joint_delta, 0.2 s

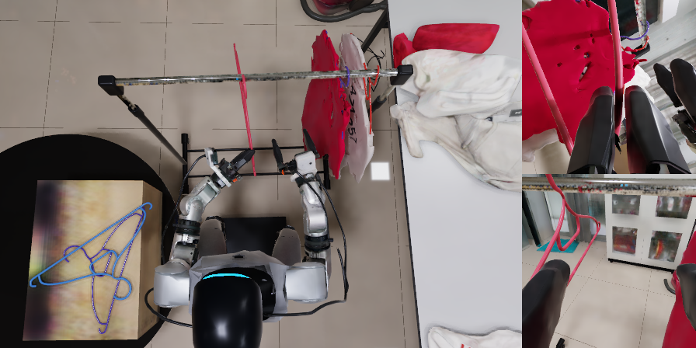R joints -3 -10 -4 -26 16 32 11, 352 -141 908, 95 29 -9, 29 -96 -2, 77. L joints -14 6 -7 8 -58 31 -22, 331 -34 850, 64 -77 2, -40 -31 86, 5. Camera 86 -25 1863, 18 -4 -98, -3 -100 3

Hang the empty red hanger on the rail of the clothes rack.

L422501514660524452429495
